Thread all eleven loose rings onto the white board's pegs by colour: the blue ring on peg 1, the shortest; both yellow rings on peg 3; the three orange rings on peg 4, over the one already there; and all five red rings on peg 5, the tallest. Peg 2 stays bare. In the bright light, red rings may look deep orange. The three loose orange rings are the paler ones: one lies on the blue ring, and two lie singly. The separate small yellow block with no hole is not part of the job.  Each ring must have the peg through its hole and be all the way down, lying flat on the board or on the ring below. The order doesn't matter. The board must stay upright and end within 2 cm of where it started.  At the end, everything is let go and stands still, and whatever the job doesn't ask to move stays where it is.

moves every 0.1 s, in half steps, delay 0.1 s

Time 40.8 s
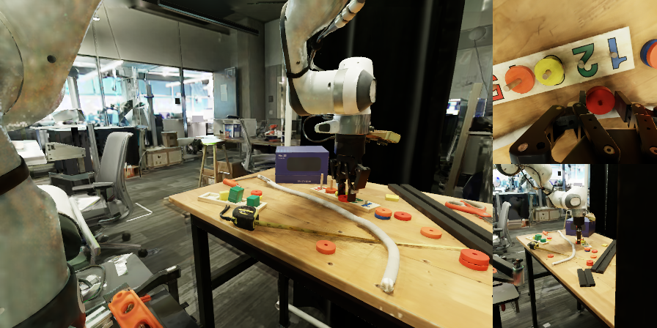C512 R567557410502600501515501401036e500439326

R480424542505556503490
R481440555507558504490
R483452562507558504490
R484464566507558504490
R488474569505558503490
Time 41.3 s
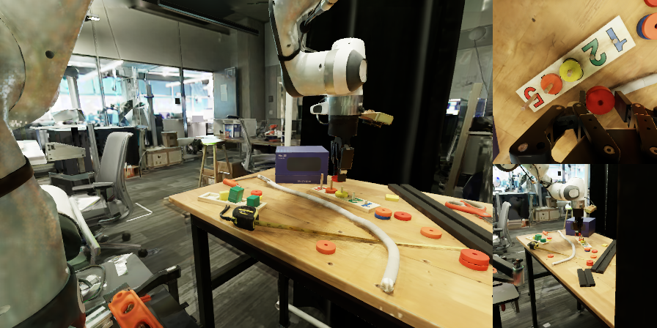C512 R564547419503600504480504402036e495436329

R489482573505558503490
R490490578507560504490
R491498582507560504490
R494502579507556504490
R500504562507542504490
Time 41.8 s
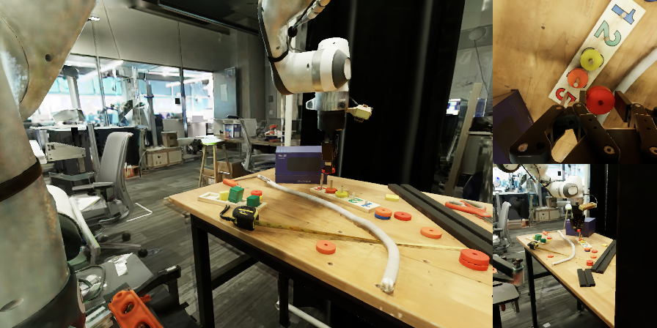C512 R561545431506600505447507416036e493438335

R502506554507536504490
R503506546507534506490
R504506544507532506490
R502504542505526503490
R501504537505520503490
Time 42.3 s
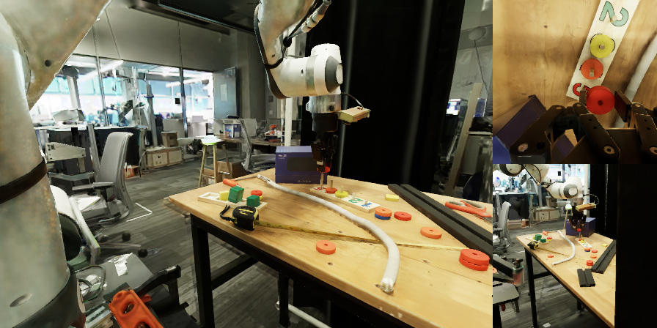C512 R560546438507600506431509428036e492441340

R501508529505516503490
R503512523505512505490
R506514518503510505490
R506516518505510503490
R506512518505508503490
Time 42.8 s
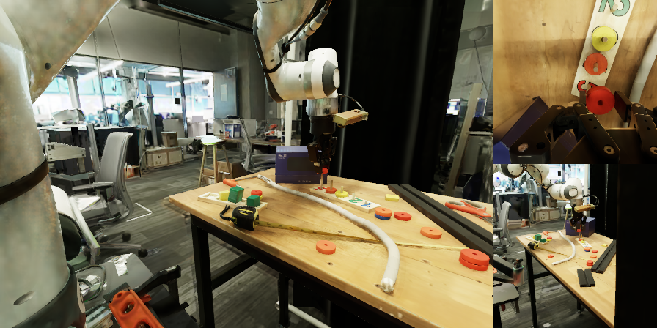C512 R560548440507600505426509433036e492443342

R504506517505506503490
R506502518505504503490
R506498518506502501490
R506498516506502501490
R505498515
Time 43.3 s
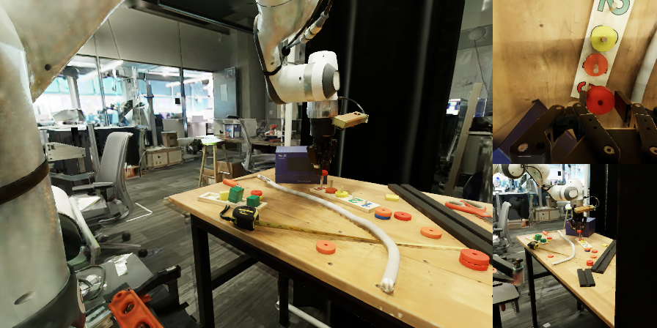C512 R560549441507600505425508434036e493444343

R505500515
R505500512
R504502507
R501502502
hold
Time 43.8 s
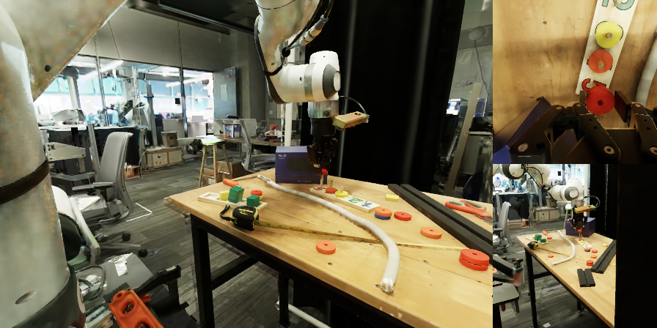C512 R561549443506600507424510436036e493445343

hold
hold
hold
R502500500
R503502503
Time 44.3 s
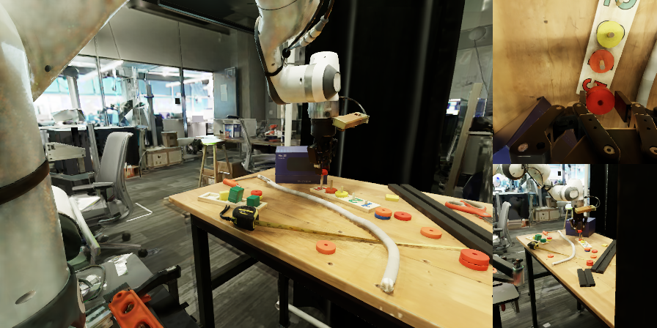C512 R561550443506600508425510435036e493445344

R503506503
R503510503
R503512503
R503510505
R505506505
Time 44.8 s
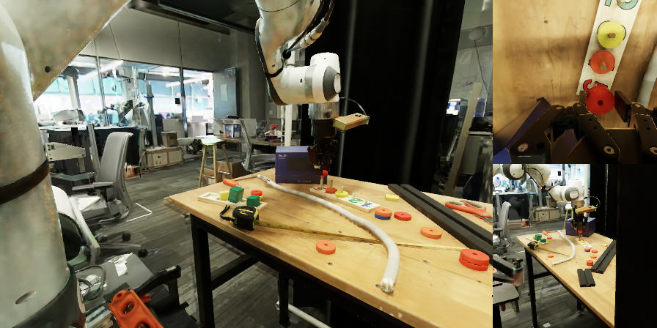C512 R561550443506600508425510435036e493446344

R505506505
R505506505
R505506505
R505506505
R505504505
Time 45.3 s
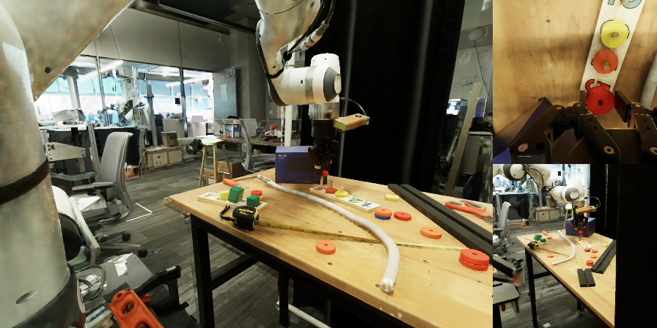C512 R562551444506599508425510435036e494447344

R503504503
hold
R500504498
R499504498
R499502498
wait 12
R500512498
R504522501
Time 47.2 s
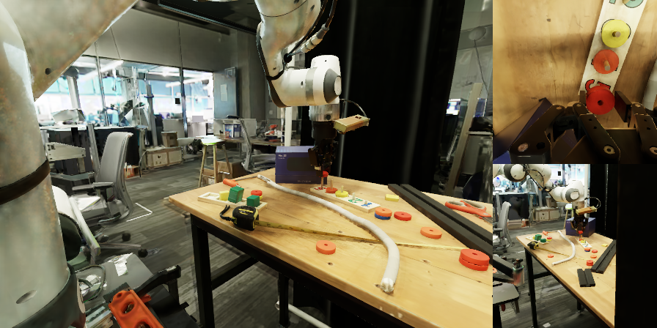C512 R562552444506600508425510435036e494448345

R503534503
R505540505
R504544507
R506544508
R508538508
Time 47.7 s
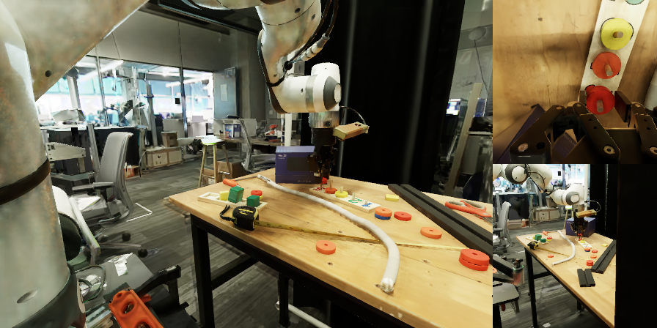C512 R561558443504600506425507435036e495450346

R510532509
R510520509
R512510509
R510502511
R510500509
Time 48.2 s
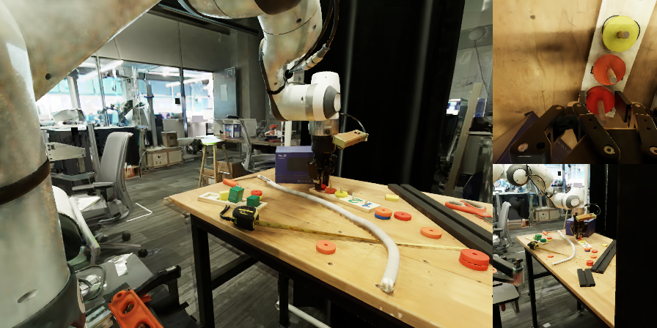C512 R561562443504600506424507435036e496452347

R510500509503500497519
R510500509503500497519
R509478506503500497519
R507458506501500496509
R509426488500502498500
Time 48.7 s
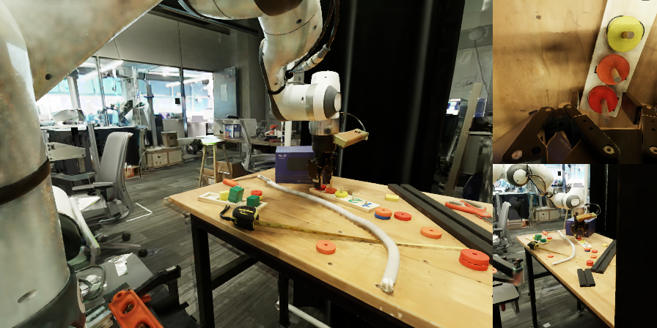C512 R562562444505600507425509435054e496452347

R509400469498504501500
R513410435495508503500
R519430410494510507500
R520458392494512509500
R505482402495510511500
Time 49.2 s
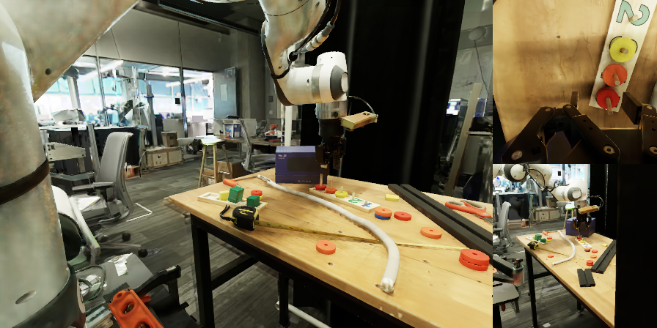C512 R569549441509599507423511437054e495448344

R501492402495508511500
R497492401495508511500
R500490395495508511500
R497486411498506510500
R497488407498506510500
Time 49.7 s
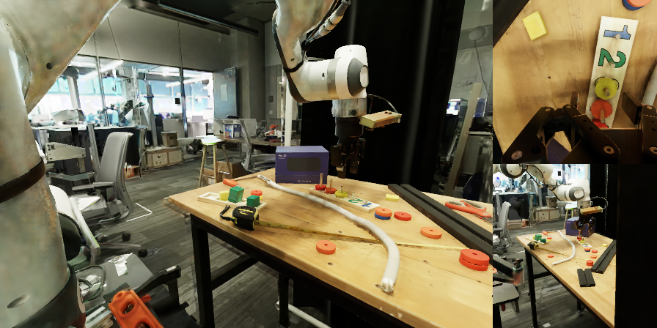C512 R576549424507600503419507443054e496443337

R498490405498508510500
R502492398498510510500
R496492415500508510500
R498496411500508510500
R498502413500506510500
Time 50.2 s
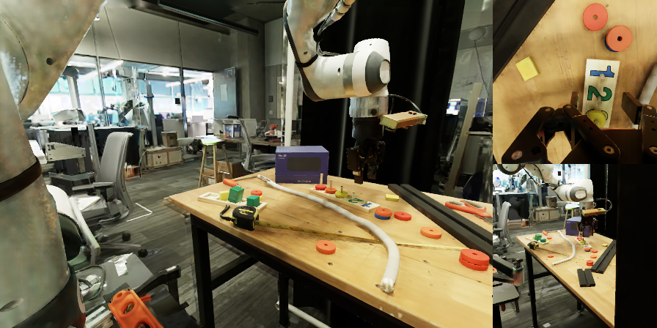C512 R582549410505600501415505447054e498440332

R498504413500508508500
R493504426500506508500
R488508440501506506500
R484512453503504507500
R483514461503504507500
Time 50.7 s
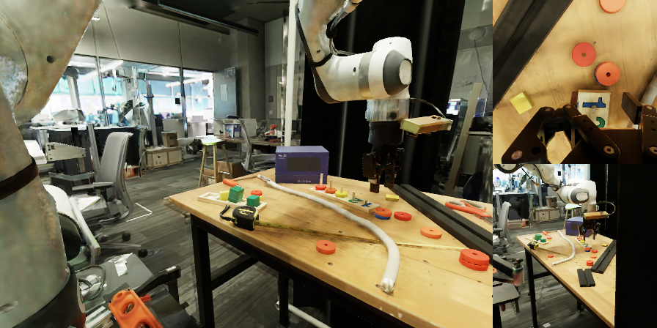C512 R586552399503600499413502451054e499439329

R482514465503504507500
R485512470503502507500
R483508477505502505500
R483510484505502505500
R482514488505502505500
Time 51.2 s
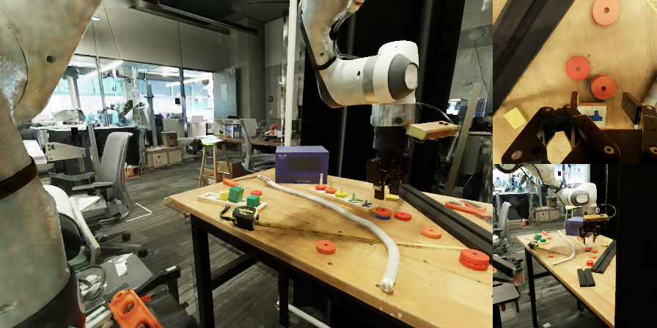C512 R586555395502600498412501452054e499440328

R480518489505502505500
R481520491505502505500
R481516493505502505500
R483512494505502505500
R483506494505502505500
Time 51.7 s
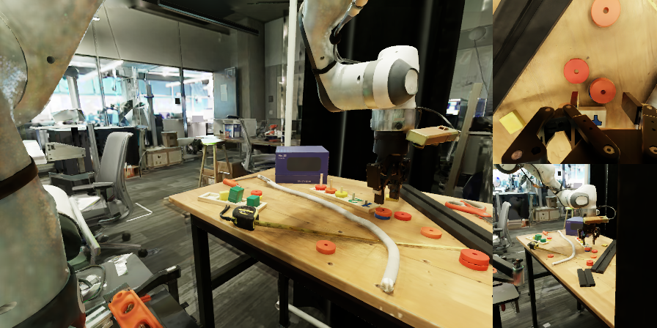C512 R586558395502600498412501452054e500440328

R483502494505502505500
R485502494505502505500
R485502494505502505500
R485500492
R487498493
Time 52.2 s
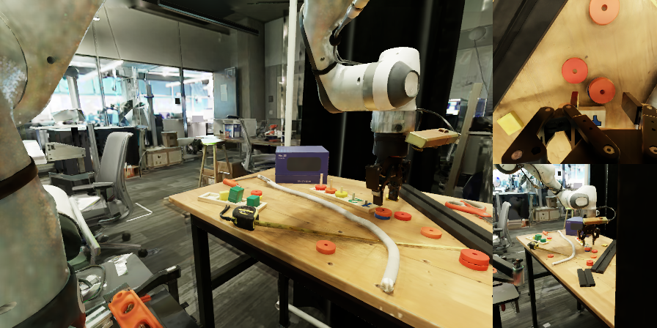C512 R585559394501600499411500453054e500440328

R491494496
R492492498
R492490500
R494492501
R496496501
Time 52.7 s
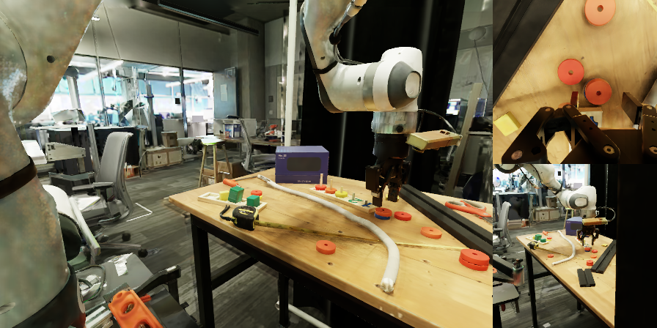C512 R584558394500600500412500453054e500439327

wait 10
R504510501
R504518501
R504524501
R504526501
R506528501
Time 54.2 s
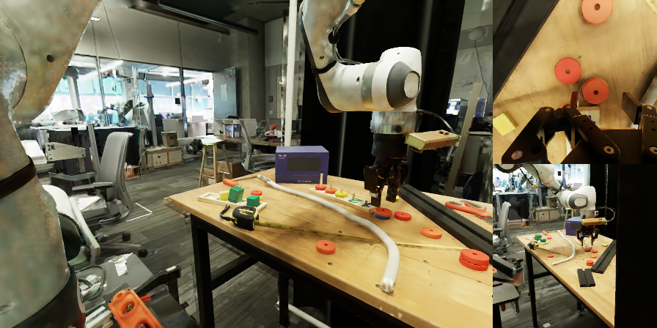C512 R583559394499600500412499453054e500439327

R506526501
R506526501
R508520500
R508514500
R508508500
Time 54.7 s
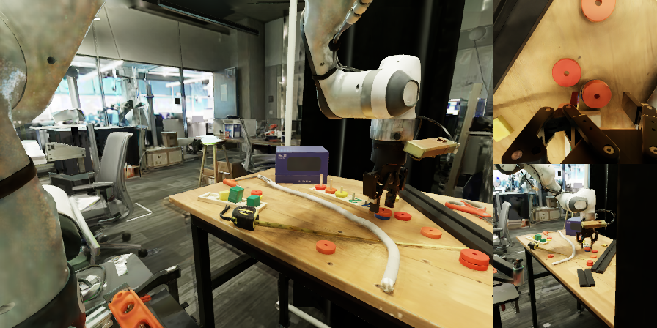C512 R583563394499600500412499453054e501441327

R508506500
R508506500
R508506500
R507504497
R507504497
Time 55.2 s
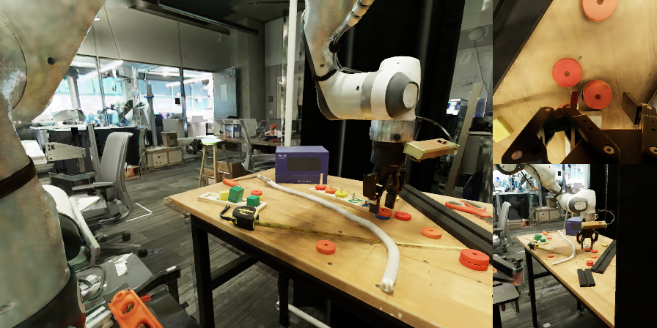C512 R583563394499600501412499453054e501441327

R507500497
R506500499
R504498501
R504500501
hold
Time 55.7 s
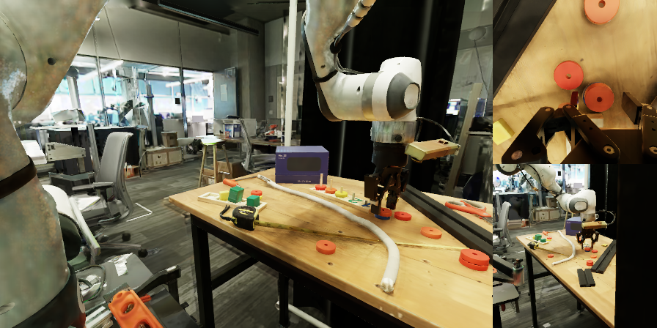C512 R584563394500600500412500453054e501441327

hold
hold
hold
hold
hold
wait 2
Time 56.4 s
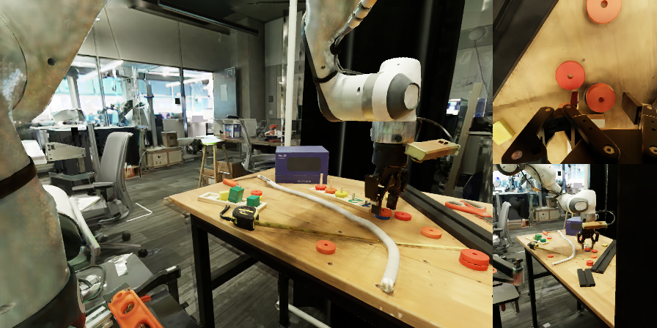C512 R584564394500600500412500453054e501442328

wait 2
R498498500500500500468
R500500498500500500468
R500500500500500500471
R498500500500500500481
R498484500500500500486
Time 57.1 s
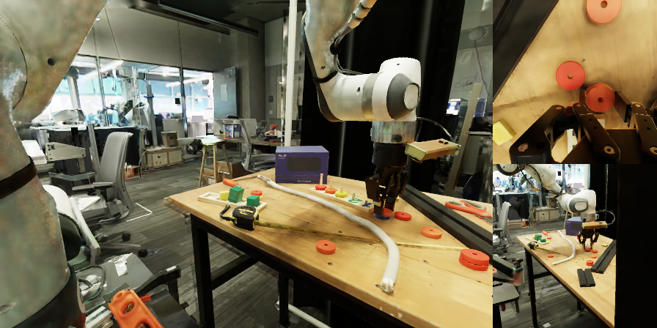C512 R584564394500600500412500453036e501442328

R498468500500500500486
R493434513500500500486
R482404524502500499490
R466404549
R451418567504500499490
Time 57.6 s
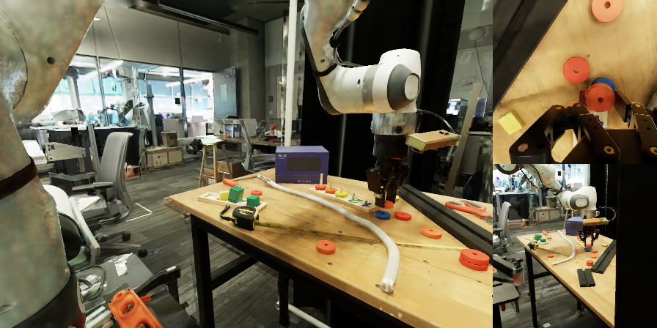C512 R585555397502600501412502453036e499440329

R442440579
R451466560
R453480561504500501490
R456488564
R453490575506500499490
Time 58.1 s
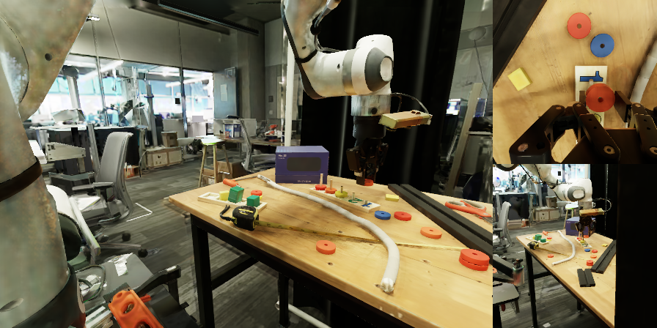C512 R577548410504600502412504453036e495437332

R462490563
R465496570506500499490
R468500573506500499490
R470504575507500497490
R476506564
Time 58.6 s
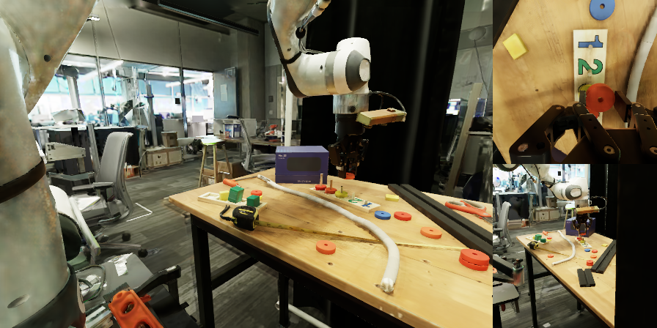C512 R570547422505600504412506453036e492438336

R480510557
R486510550
R491510545
R493510539506500499490
R494508535
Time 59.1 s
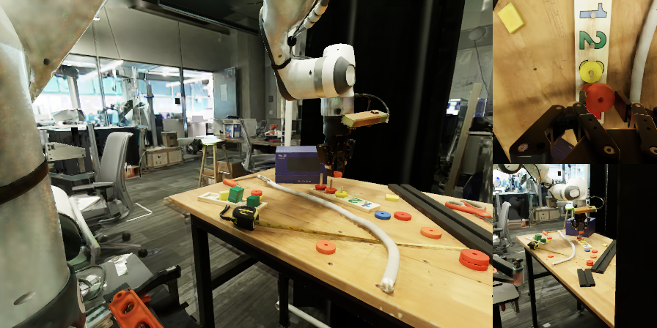C512 R566548430505600505412507453036e492440339

R497506528
R499510522
R500514518
R500518516
R501520515
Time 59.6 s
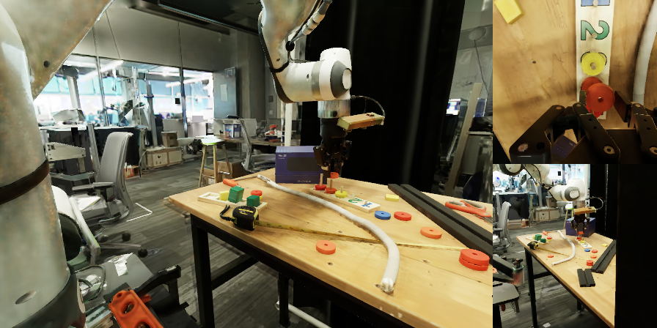C512 R565550433505600505412507453036e492442341

R503514515
R503508513
R503502513
R504500511
R502500511
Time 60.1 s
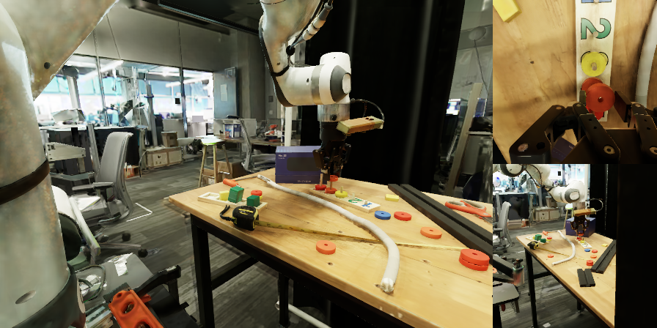C512 R565552433505600505412507453036e493443342

R502500511
R500500510
R501502506
hold
hold
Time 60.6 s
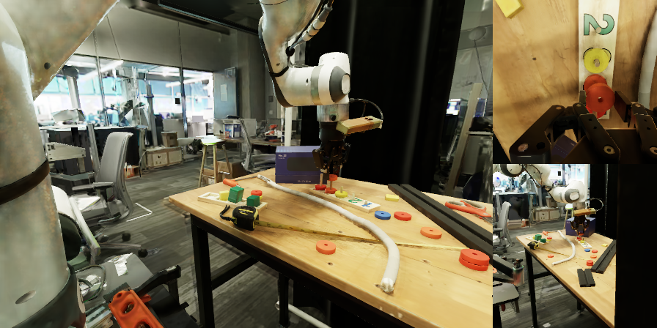C512 R565552435506600507412508453036e493443342

hold
hold
hold
hold
hold
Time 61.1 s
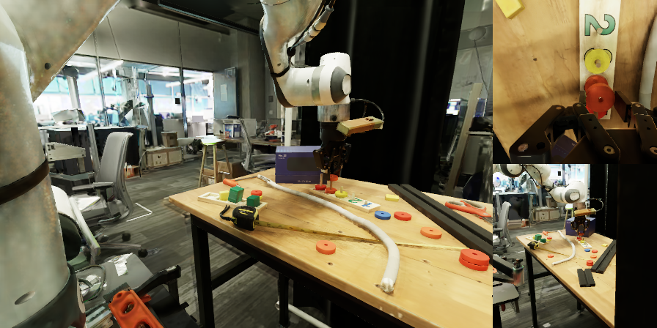C512 R565552434506600507412508453036e493443341

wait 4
R498502500
R498504501
R498508501
R498512501
R500510502
R500508502
R501506504
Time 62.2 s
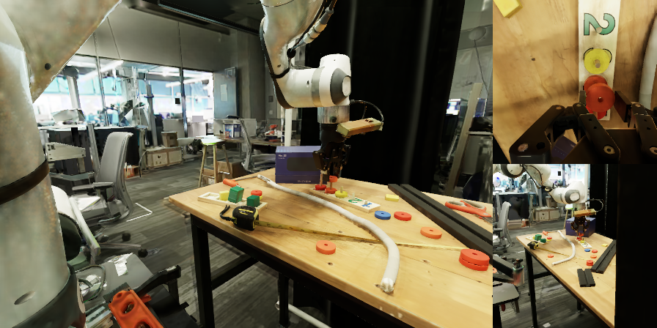C512 R565553435505600507412508453036e494444342

R503506505
R503506507
R504506507
R504506507
R504506507
R503508507
R503508505
R501506502
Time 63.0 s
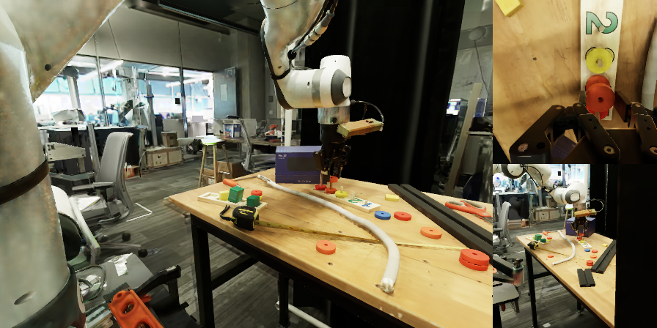C512 R565554435505600507412508453036e494445342

R500504502
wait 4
R501512502
R501526504
R503534505
R503538505
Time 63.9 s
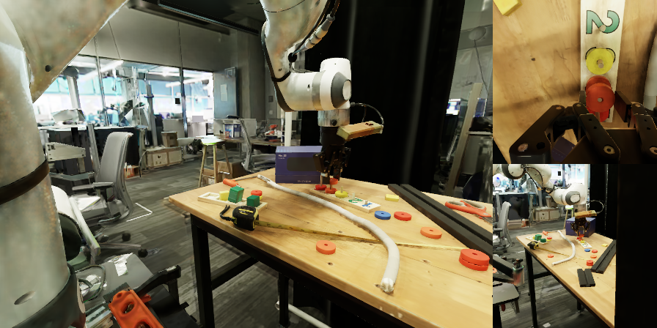C512 R565557435505600507412508453036e495446342

R503528503
R505514503
R505504503
R504500501
R504500501499500496518
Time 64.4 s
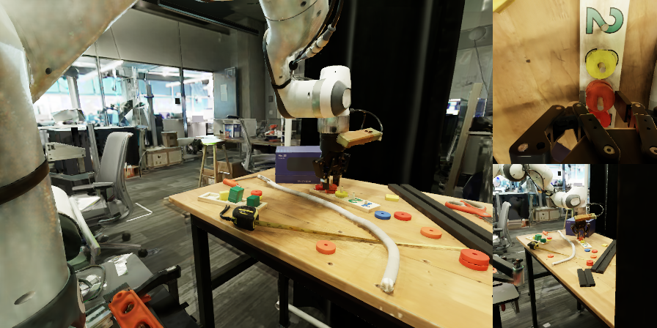C512 R565560436505600507412508453036e495448343

R504500501499500496518
R504480501499502498518
R502462499499502498509
R517446473498494500500
R529436445496488501500
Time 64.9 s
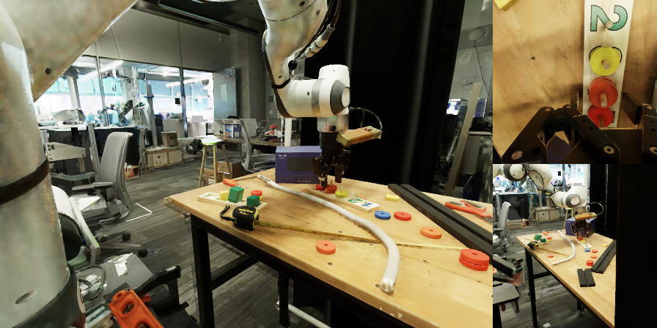C512 R567558437507599509412510453054e495447343

R540444417493480504500
R546458400492478506500
R543472397492476508500
R536484400494476509500
R529488404493474511500
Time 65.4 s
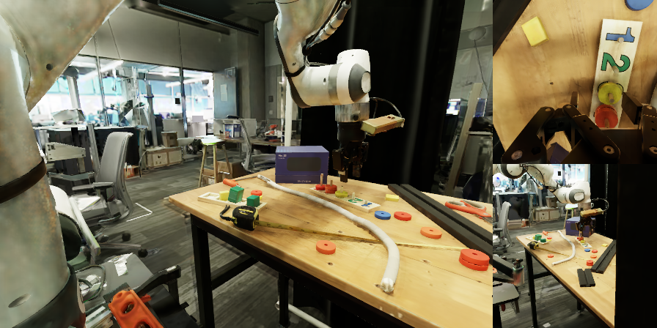C512 R579552423508600505418509443054e497444338

R524488409495474511500
R523488411495474511500
R523490411495474511500
R523490413497474512500
R524496415497474512500
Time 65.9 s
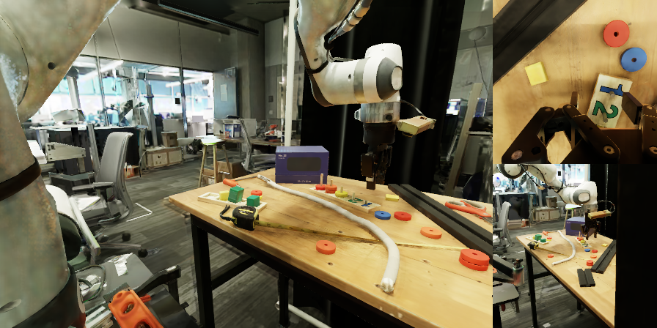C512 R589553408505600502427505432054e501444332

R522500423498476510500
R518504434498478510500
R507504454500482510500
R500514467500484510500
R497520477500486508500
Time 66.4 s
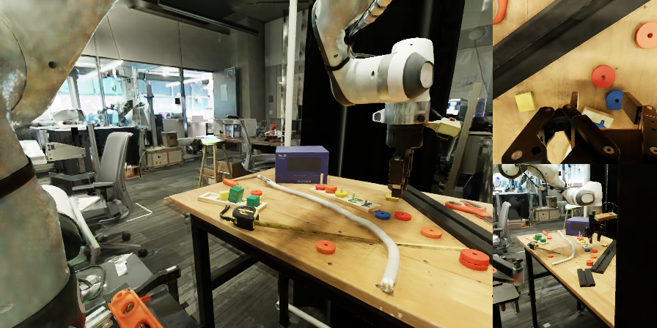C512 R595554396504600500434503425054e504445328

R496522483500486508500
R497520485500488508500
R501516486501490506500
R500510490501492506500
R500510492501492504500
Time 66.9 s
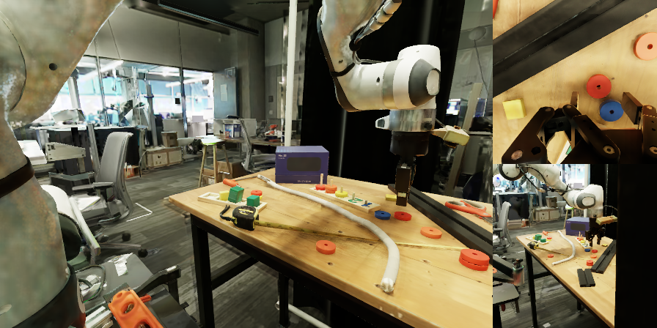C512 R596558393502600499438501422054e505446327

R497510495501494504500
R497514495501494504500
R497512497503494505500
R499508498503494505500
R499504498503496505500
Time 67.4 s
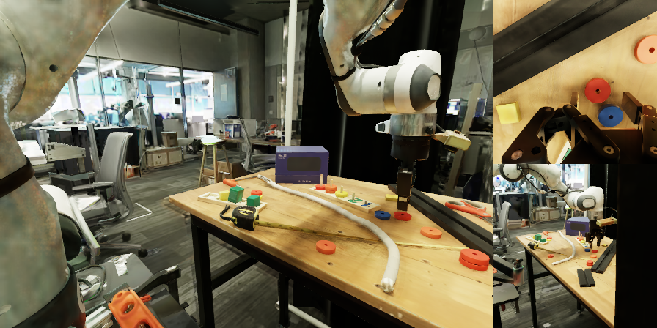C512 R595560393501600498439500421054e506448327

R500500500503496503500
R498498500503496503500
R498498500503496503500
hold
hold
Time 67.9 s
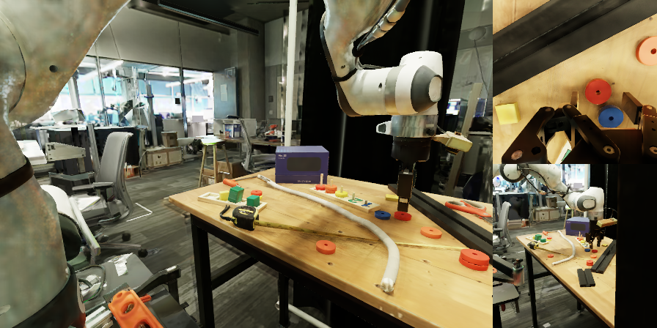C512 R596560393501600499440500420054e506448327

hold
R496500501
R496500501
R496500501
hold
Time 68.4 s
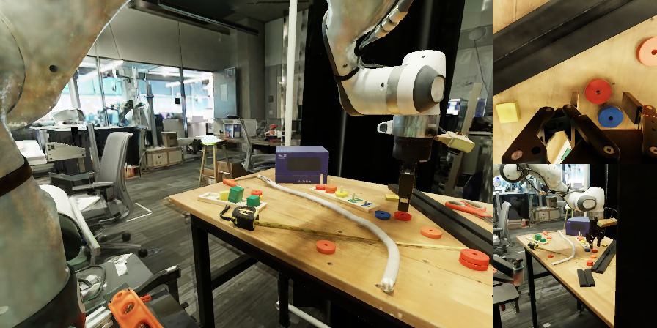C512 R596560393500600500441500420054e507448326

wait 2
R497508497
R497516497
R497520497
R499522498
R500522498
R504520501
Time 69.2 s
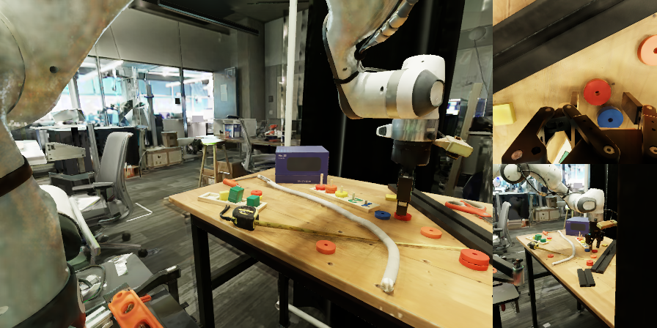C512 R594563392499600500441499420054e507449326

R506520501
R508514502
R510508502
R512504503
R512502503
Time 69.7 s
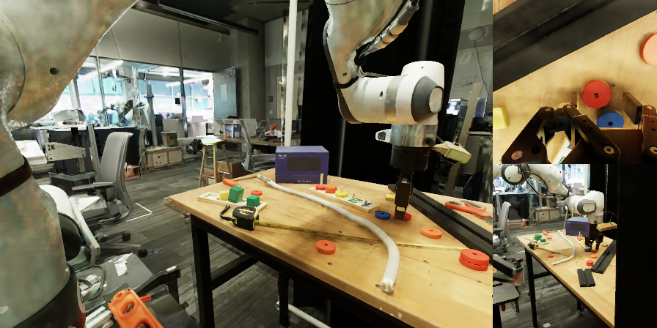C512 R594566392498600500441498420054e508450326

R512502503
R510502500
R507502497
R505502497
hold
